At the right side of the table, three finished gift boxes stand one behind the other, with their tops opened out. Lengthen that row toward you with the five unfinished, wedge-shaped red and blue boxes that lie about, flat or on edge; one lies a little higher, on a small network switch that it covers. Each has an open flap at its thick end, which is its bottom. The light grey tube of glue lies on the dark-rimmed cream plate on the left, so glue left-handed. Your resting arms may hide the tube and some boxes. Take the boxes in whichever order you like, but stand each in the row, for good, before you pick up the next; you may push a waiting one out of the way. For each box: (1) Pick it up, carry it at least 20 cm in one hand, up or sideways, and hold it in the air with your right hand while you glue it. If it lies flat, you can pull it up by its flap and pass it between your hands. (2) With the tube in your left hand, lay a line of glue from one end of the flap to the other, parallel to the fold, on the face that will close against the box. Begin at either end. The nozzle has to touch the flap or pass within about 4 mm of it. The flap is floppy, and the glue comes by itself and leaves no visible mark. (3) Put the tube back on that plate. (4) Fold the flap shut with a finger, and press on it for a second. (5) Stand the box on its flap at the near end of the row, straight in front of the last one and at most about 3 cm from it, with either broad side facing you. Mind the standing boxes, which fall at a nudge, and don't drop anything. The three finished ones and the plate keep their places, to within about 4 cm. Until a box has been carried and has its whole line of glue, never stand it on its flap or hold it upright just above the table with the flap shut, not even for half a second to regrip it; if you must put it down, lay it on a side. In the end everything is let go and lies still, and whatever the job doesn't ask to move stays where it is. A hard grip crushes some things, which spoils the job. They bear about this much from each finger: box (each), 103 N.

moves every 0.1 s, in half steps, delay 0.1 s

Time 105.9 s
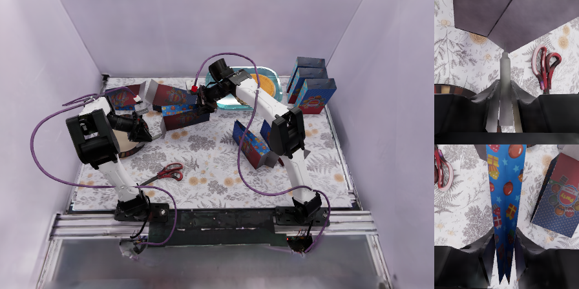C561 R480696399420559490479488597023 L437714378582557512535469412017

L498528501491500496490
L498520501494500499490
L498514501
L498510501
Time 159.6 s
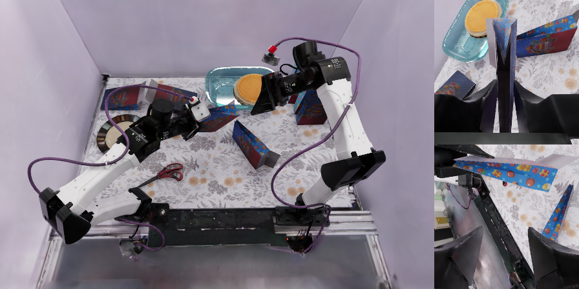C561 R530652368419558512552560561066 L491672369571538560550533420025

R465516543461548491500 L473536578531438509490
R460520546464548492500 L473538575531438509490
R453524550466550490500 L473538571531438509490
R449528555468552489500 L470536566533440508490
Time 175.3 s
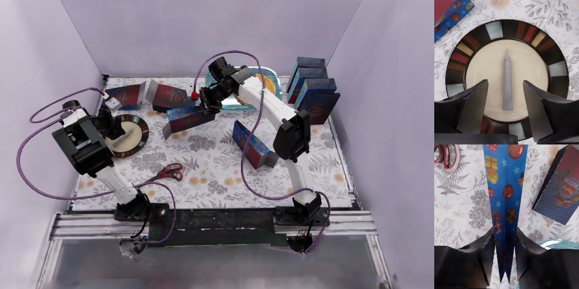C561 R486691393429570494472480594025 L401719393547567558578501437054

R501534497491498496490
R502526499493498497490
R502514499
hold
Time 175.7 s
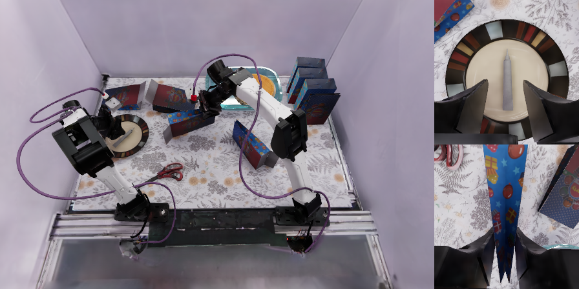C561 R486696393431571490470485594025 L401719393547567558578501437054

R503492501
R501492502
R501494502
R500494500
R500494500
R500494500
R500494500
R500494500
R500494500
R500494500
R500494500
R500494500
R500494500
R500494500
R500494500
R500496500
R500496500 L498514504501500502492
R500496500 L494526506503500505492
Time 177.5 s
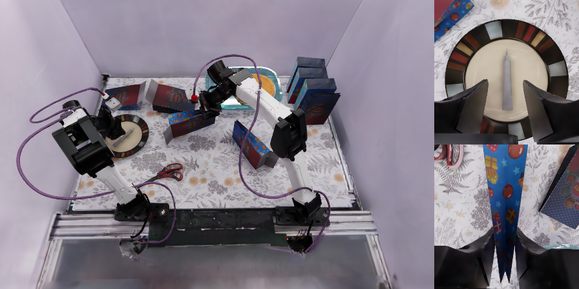C561 R486696393431571489470485594025 L401719393547567558578500437052

R500494500 L496548505502500503487
R500496500 L502566499501500502492
R500496500 L505572497499500498494
R500496500 L504564495
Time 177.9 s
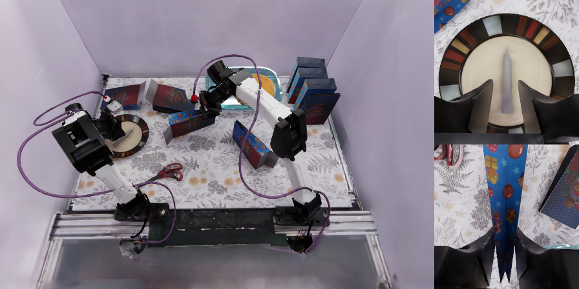C561 R486696393431571489470485594025 L401725393547567557578499437039

R500496500 L501538502
L499520503
L498508504
L499506503
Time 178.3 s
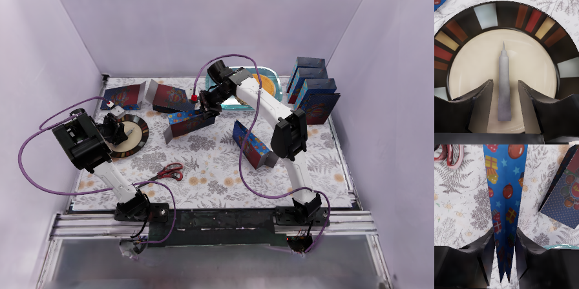C561 R486696393430571489470485594025 L401730393547567557578499437039

L502508499
L503508498
L503506498500500500461
L502504499500500500461
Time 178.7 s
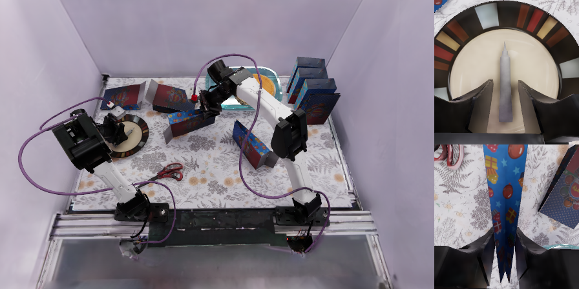C561 R486696393430571489470484594025 L401731392547567557578500437027

L501500502500500500474
L501500502500500500484
L502500499499500498484
L502500499499500498484
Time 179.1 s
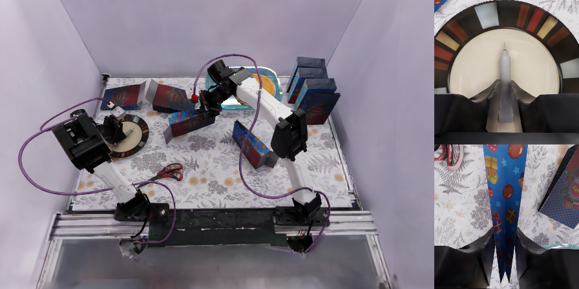C561 R486696393430571489470484594025 L401731393547567558578500437017

L509480492495502496490
L516462483491504494490
L523422481495510496490
L527384483504518500490
L552364470514530503490
L578364452520542502490
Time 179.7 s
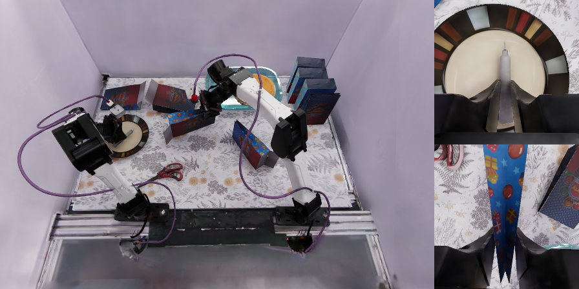C561 R486696393430571489470484594025 L403725390550568554576497435017

L610378435518552498490
L628386426516558492490
L627386428516558492490
L622382432518558491490
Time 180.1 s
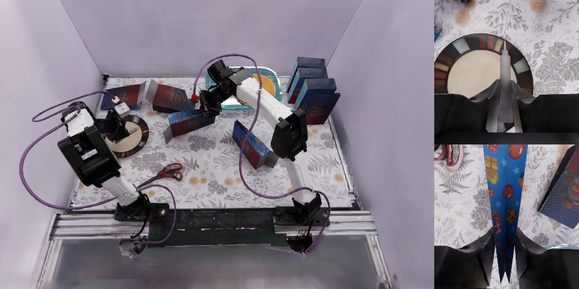C561 R486696393430571489470484594025 L418708380560566545557504418017

L614386444520554495490
L609392452520550495490
L587420463516536495490
L564440475512524493490
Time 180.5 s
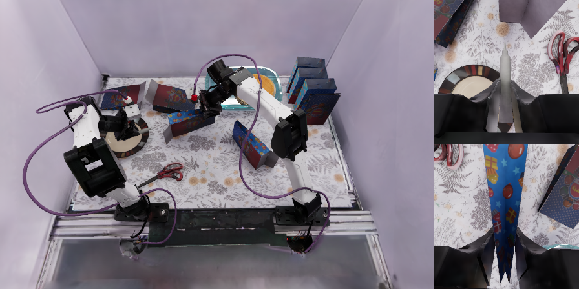C561 R486696393430571490470484594025 L430697375568564535537511408017

L543458483507512493490
L536464490507508493490
L535466492507508493490
L535466492507508493490
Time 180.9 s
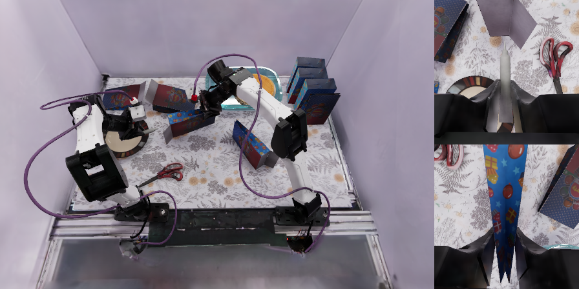C561 R486696393430571489470484594025 L435694372571563531529514405017

L529468494505506492490
L523472495505504492490
L518472496505502492490
L517472494505500492490
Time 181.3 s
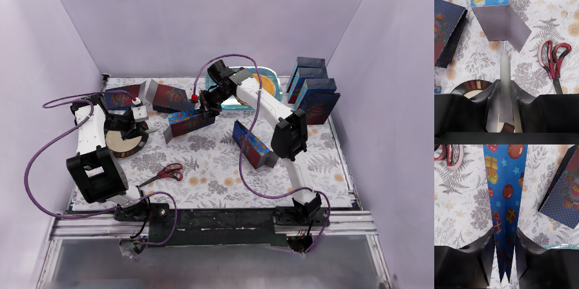C561 R486696393430571489470484594025 L437693372571563530527515405017

L517472494505500492490
L517472494505500492490
L516476495502500492490
L511484498499500494490
L504490500
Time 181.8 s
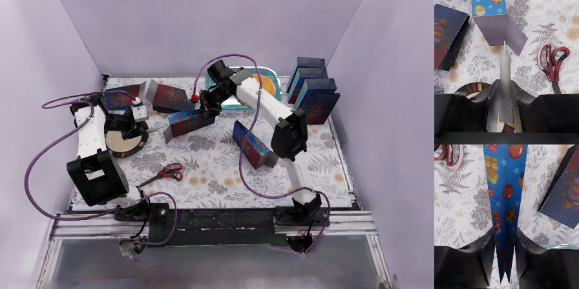C561 R486696393430571489470484594025 L439690371573561531527516405017

hold
hold
L498504501
L498504501
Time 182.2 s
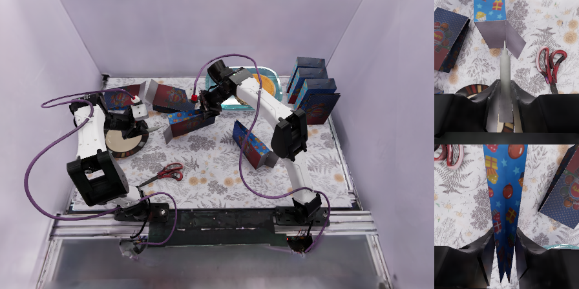C561 R486696393430571489470484594025 L440689371574560531527516405017

L497504502
L497504502
L497504502
L498504501
hold
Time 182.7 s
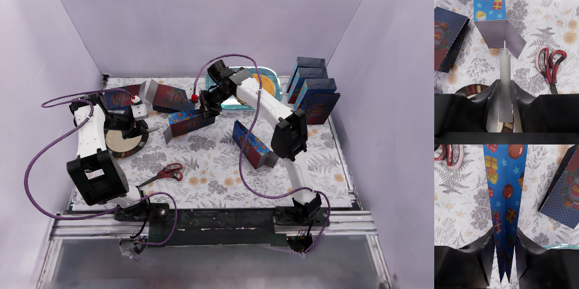C561 R486696393430571489470484594025 L440689371574560531527515405017

hold
L502500496504502502490
L505496490505502504490
L509496488507502503490
L511496484507504503490
L513498483507504503490
L513506483
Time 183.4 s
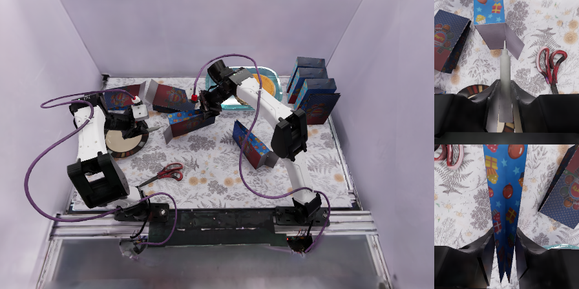C561 R486696393430571489470484594025 L440687371573560532527518405017

L513510483
L510510486500504500490
L507508489
L506508491
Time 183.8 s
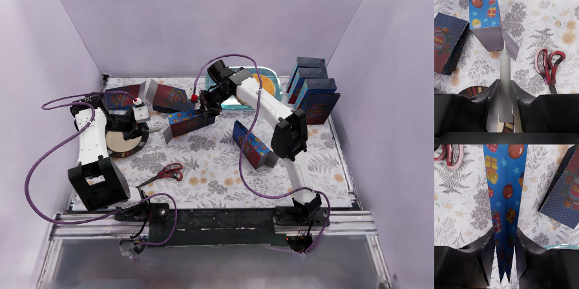C561 R486696393430571489470484594025 L441687369573560532525519405017

L506520491494502499490
L507532493488504496490
L507544493480504494490
L506554494476504491490
L506556494474504492490
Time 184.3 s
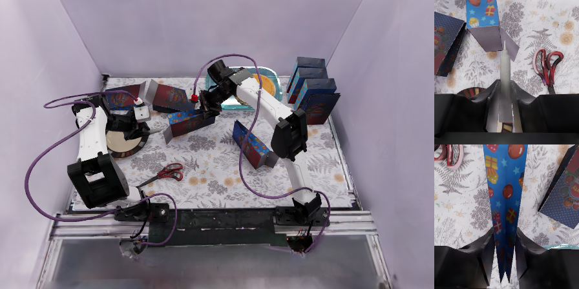C561 R486696393430571489470484594025 L442691370575560527525512404017

L506554491476502491490
L507552493476504491490
L506552491476502491490
L506552494474504492490
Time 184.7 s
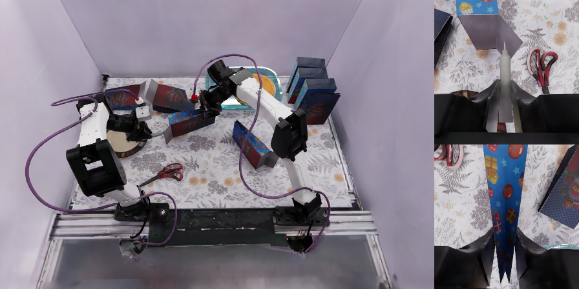C561 R486696393430571489470484594025 L442696370578560520525501403017

L506552494476504491490
L506552494477504493490
L506550494477502493490
L506546494480504494490
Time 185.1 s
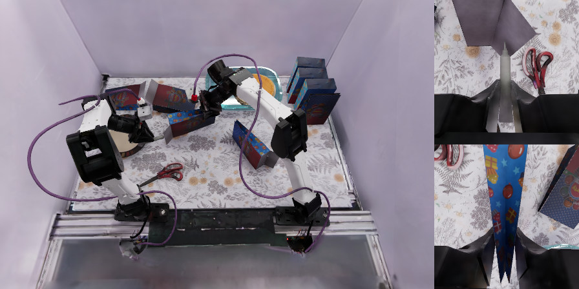C561 R486696393430571489470484594025 L442703371580558512524488404017

L504546495478502495490
L505548497478502495490
L503546498480502494490
L502532499486502497490
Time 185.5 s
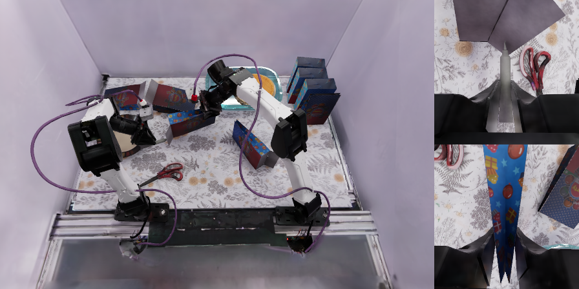C561 R486696393430571489470484594025 L443710371583556506522477405017

L502528499488502496490
L501522502492502498490
L501522502490502499490
L501518502492502498490
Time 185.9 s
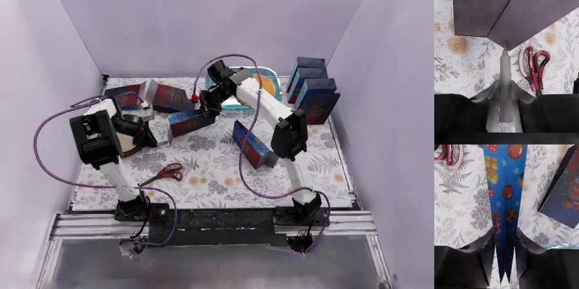C561 R486696393430571489470484594025 L443714371584554501521470407017

L501516502492502498490
L500516500492502498490
L500518500492502498490
L501518497492502498490
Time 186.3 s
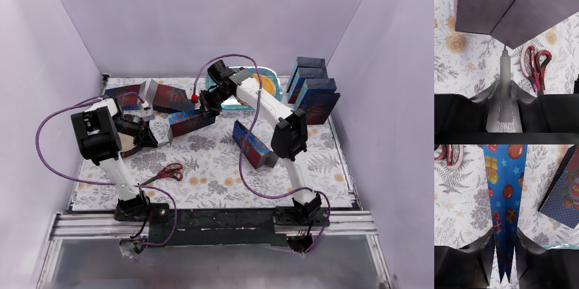C561 R486696393430571489470484594025 L443717372585553499520466408017

L502512496494502499490
L502506496
hold
hold
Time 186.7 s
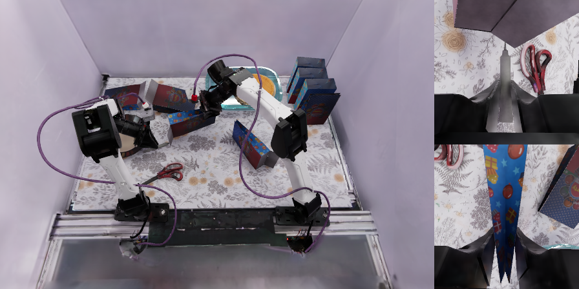C561 R486696393430571489470484594025 L443719372585552498520463409017

hold
hold
hold
hold
hold
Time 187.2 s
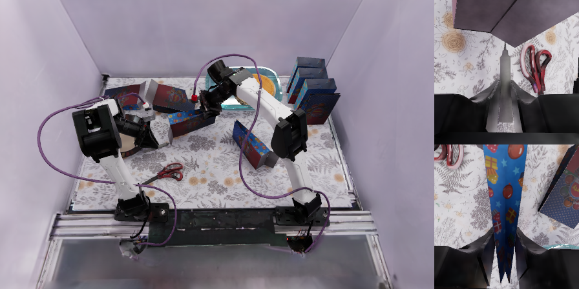C561 R486696393430571489470484594025 L443719372585552497520463409017

hold
L478502495
L458504493498502501490
L432500504500494504490
L411494512502482511490
L416490512503480512490
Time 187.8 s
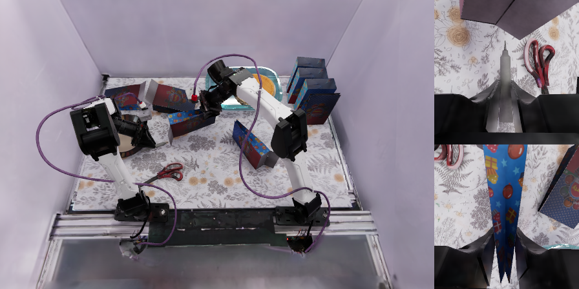C561 R486696393430571489470484594025 L436719374585553501523465409017

L421486521508472516490
L424482528510466520490
R482496509501514502490 L416482540515458524490
R461492517500526504490 L408478552522452529490
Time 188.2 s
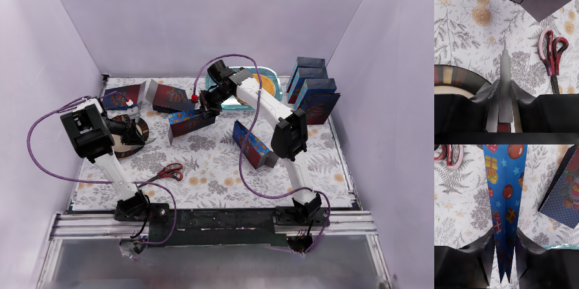C561 R486696393430571490470484594025 L427719377581557512535469412017

R446494512501536506490 L402484558523450530490
R434492500500540507490 L402496558522450531490
R446492493500532504490 L426504541514460522490
R452478494504528507490 L425510542514460522490
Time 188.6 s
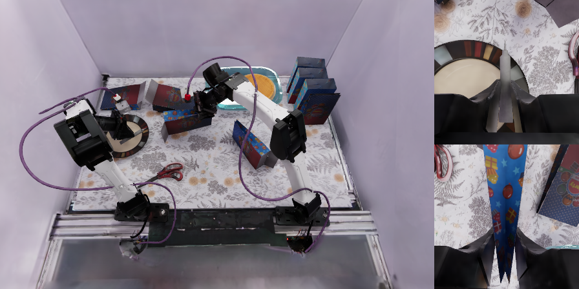C561 R480699393429571497483487598025 L415717386569563535556484419017

R462466500505524509490 L416508547516458526490
R476468503506520506490 L427502538515464524490
R485470507506516506490 L426504536517466524490
R491474505505510504490 L429508534519466523490
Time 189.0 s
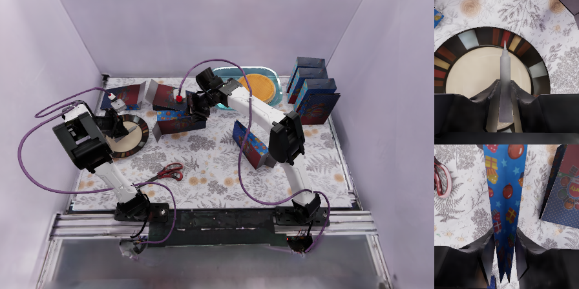C561 R475699392429570503492487599025 L408719391558566548569492428017

R495474503505506504490 L443536521515472517490
R495474503507504503490 L458558512510480513490
R495474503507504503490 L468558506505486509490
R496474500507502503490 L476556503501490506490
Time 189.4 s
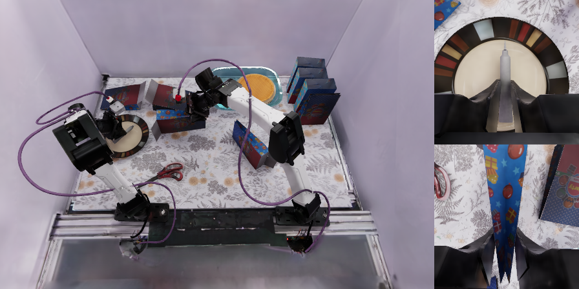C561 R475698392429570505495487599025 L404726393550567555575498434017

R494478499505502504490 L478540502501492506490
R496484500 L478524502501492506490
R498496501 L479510501503492505490
R501506502 L481508500503492505490
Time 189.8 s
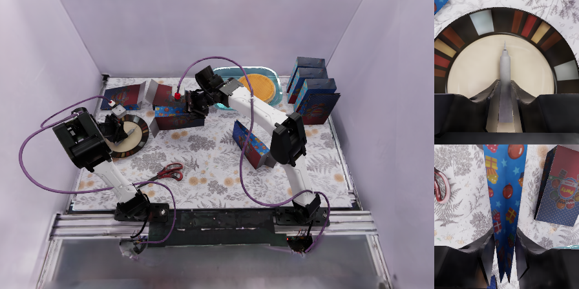C561 R474694392427568508496484599025 L403730393550567556576498435017

R501512502 L482508497500492504490
R502510499 L483508496500492504490
R502510499 L483506496500494504520
R502510499 L487502498502496503520
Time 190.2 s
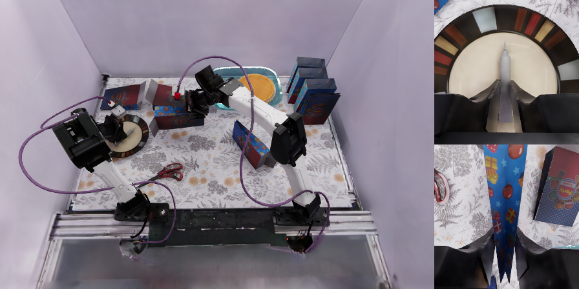C561 R474694392427568508496483599025 L402731393548567556577499436017

R502510499 L493500500501498502519
R502510499
R500508500
R500508500
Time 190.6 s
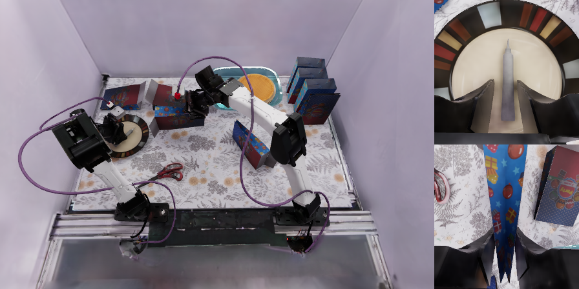C561 R474695392427568508496484599025 L401731393546567558578500437036

R501506502
R500506500 L507480493496500498500
R500506500 L513462487494502494500
R500506500 L518432487499502494512
R500506500 L521404492505504497512
R500506500 L518394498509504499509
